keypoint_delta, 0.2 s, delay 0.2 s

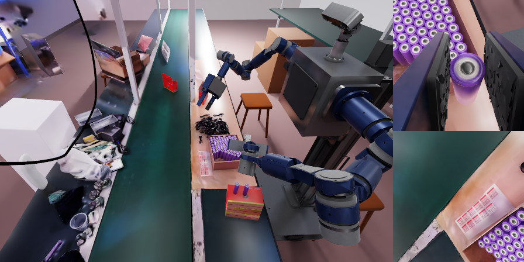R 43 648 955, -49 75 -45, 56 66 50, 85. L 230 675 647, 17 71 68, 97 -1 -24, 17. Camera 887, 0 66 75, 100 0 0

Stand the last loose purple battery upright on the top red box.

R500500500497497498503503502 L516475386480501506513500497
